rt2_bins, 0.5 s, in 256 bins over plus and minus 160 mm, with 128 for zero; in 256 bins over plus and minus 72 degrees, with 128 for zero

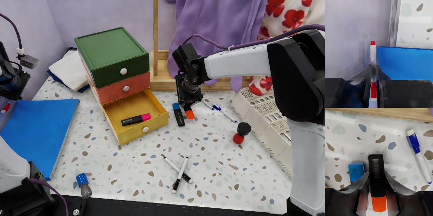R 405 -49 27, 50 9 -86, 21 -98 2, 27. L 345 572 60, 50 45 -74, 4 -87 -50, 9. Camera -111 8 568, 66 4 -75, 8 -100 2

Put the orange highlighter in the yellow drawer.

0 75 159 171 125 124 192 255 128 128 128 128 128 128 255
